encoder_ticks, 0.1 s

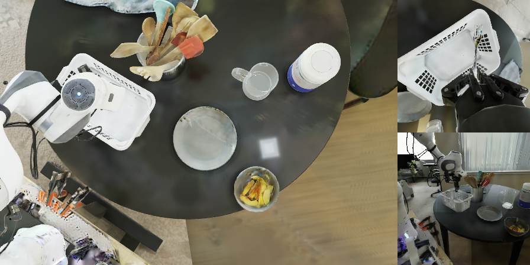R joints 6 3 4 -139 25 150 18, 509 118 139, 10 23 -97, 44 86 25, 16. Camera 506 -248 1385, 5 4 -100, 57 -82 0
2121,2083,2095,462,2328,3750,2255,16

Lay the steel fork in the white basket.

2122,2189,2109,474,2390,3848,2184,0
